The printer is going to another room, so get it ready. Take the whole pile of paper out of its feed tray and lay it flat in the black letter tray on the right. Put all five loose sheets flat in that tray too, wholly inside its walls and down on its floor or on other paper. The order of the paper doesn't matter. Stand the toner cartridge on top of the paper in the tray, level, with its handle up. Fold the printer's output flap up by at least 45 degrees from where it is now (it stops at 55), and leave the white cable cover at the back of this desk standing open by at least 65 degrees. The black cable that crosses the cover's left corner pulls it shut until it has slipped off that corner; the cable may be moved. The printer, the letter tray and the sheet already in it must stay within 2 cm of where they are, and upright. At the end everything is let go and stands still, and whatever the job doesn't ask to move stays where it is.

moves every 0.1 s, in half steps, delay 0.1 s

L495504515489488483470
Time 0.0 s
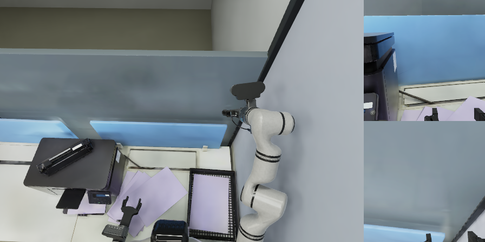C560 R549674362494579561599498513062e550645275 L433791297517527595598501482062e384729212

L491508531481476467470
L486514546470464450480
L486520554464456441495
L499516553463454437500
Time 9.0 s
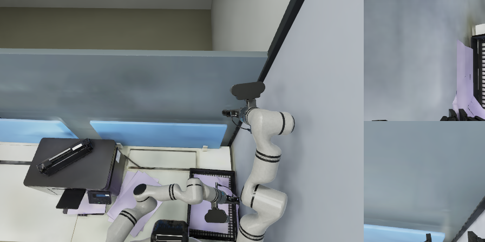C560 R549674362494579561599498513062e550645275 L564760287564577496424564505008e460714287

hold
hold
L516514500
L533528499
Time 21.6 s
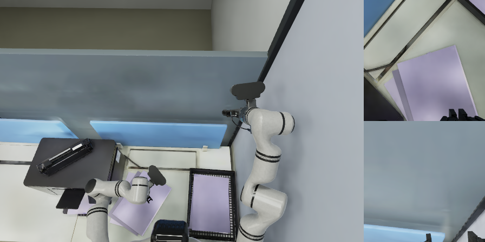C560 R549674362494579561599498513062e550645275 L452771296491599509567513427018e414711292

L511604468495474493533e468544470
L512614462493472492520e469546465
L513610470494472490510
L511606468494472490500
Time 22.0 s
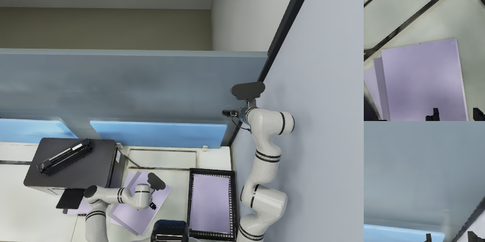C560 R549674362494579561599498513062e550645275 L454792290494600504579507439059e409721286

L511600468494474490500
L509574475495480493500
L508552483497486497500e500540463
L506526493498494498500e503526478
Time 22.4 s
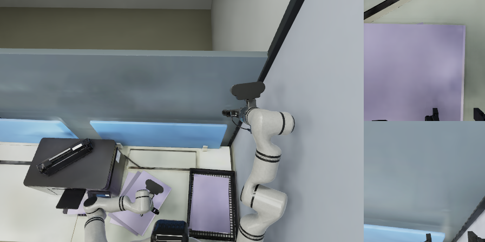C560 R549674362494579561599498513062e550645275 L455809285498600500588502452060e406731277

L503508495
hold
hold
hold
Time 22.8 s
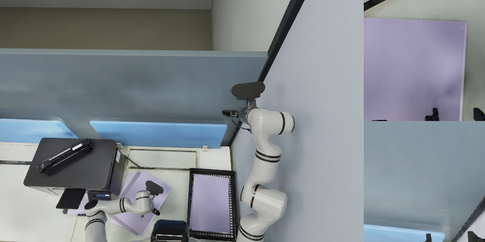C560 R549674362494579561599498513062e550645275 L456812284499600499588500453060e406734274

hold
L500520500500498500500
L498540498500496500500
L497540493
L501528496
L502520498
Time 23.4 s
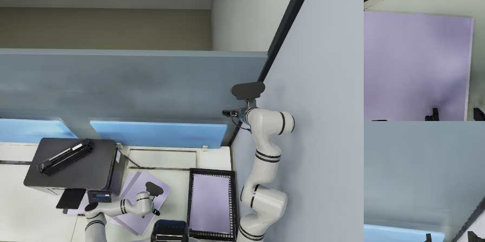C560 R549674362494579561599498513062e550645275 L455818284499600500589501455060e406736272

L500518498
L500510498
L500504500
hold
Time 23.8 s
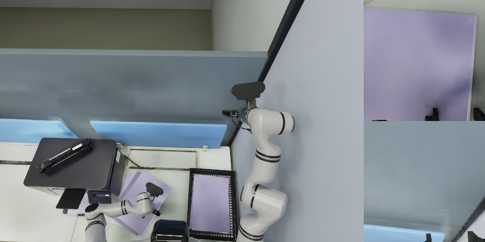C560 R549674362494579561599498513062e550645275 L455820284499600500589500455060e406737271

hold
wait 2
L502502498500500500460
L500504498500500500460
L500502498500500500460
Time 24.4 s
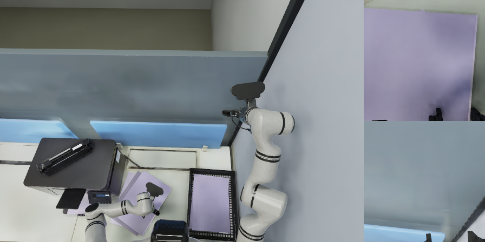C560 R549674362494579561599498513062e550645275 L455820284499600500589500455050e406737271

L500502498500500500469
L500502500500500500481
L500502500500500500492
L500502500500500500492
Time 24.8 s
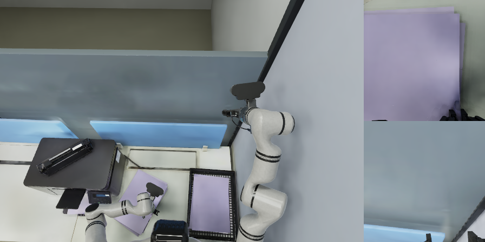C560 R549674362494579561599498513062e550645275 L456821284499600500589500455009e406737271

L500502500500500500492
L500502500
L500502500
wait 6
L498484500502500502492
L496466501501500504492
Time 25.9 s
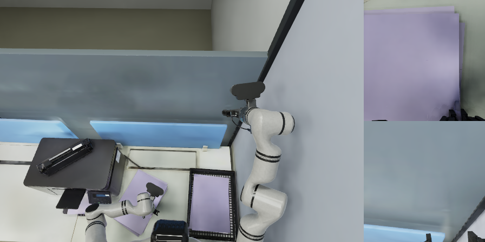C560 R549674362494579561599498513062e550645275 L455821284499600500589501455009e406737271

L497454505503500505492
L495454505503500505492
L495458505503500505492
L495460505
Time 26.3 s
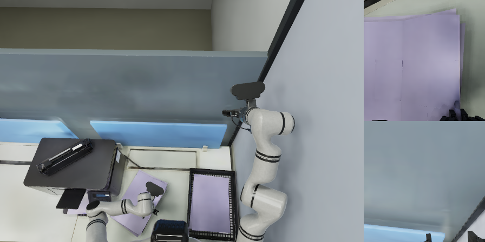C560 R549674362494579561599498513062e550645275 L455813284496600501589504455009e407735274

L497476503e509502504
L495492503e507506497
hold
hold
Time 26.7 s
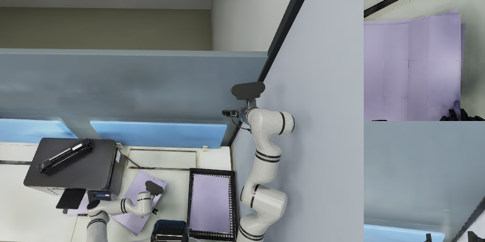C560 R549674362494579561599498513062e550645275 L454809284495600502589505455009e408735275

hold
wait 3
L490470508503502505492
L478440518505502507492
L467416528504506509492
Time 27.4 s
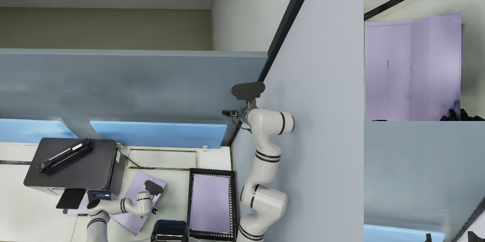C560 R549674362494579561599498513062e550645275 L453805285494600503589507455009e408733276

L458406532504506511492
L463402537506508510492
L468402542506510510492e495414552
L479400549505518507492e495398552
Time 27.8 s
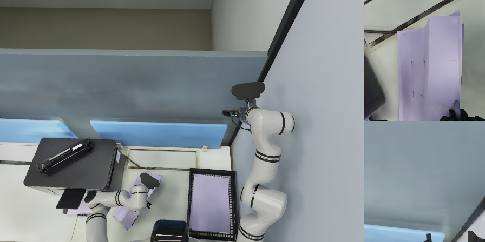C560 R549674362494579561599498513062e550645275 L447786291488599506586513451009e409723284

L485396558505524505492
L503404552505538505492
L518410547503552505492
L535426536502560502492e510408521
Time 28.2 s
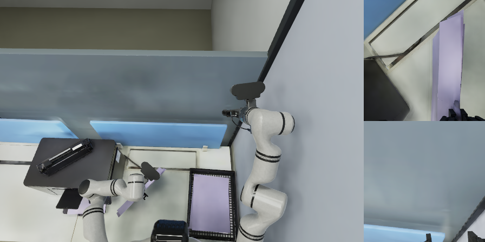C560 R549674362494579561599498513062e550645275 L446767301487599511572517432009e409706292

L541440529502560500492e505412513
L546450524504560499492
L545458520504558499492
L548468513504560499492
